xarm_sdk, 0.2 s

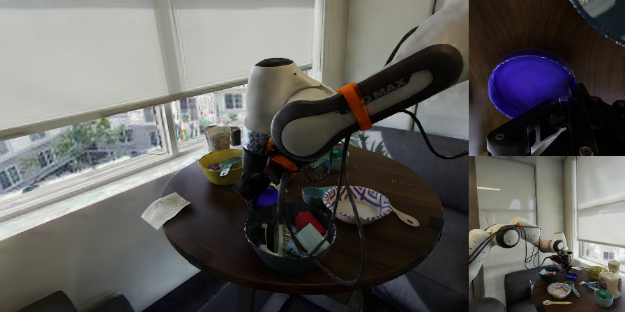R 716 200 36, 24 -1 -97, 0 100 -1, 4. Camera 298 622 412, 69 -62 -38, -69 -72 -8
arm.set_servo_cartesian([715.8, 200.5, 36.4, -179.7, 13.7, -179.9])
arm.set_gripper_position(34)

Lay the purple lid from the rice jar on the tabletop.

arm.set_servo_cartesian([720.4, 201.4, 22.7, -179.9, 14.8, -179.8])
arm.set_gripper_position(0)
